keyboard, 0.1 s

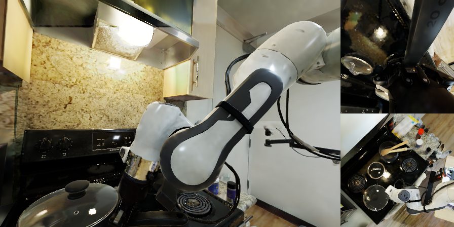R -119 301 342, -31 95 3, -9 0 -100, 29. Camera 373, 0 -1 100, 100 -5 0

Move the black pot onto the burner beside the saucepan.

> d11 w8 x29
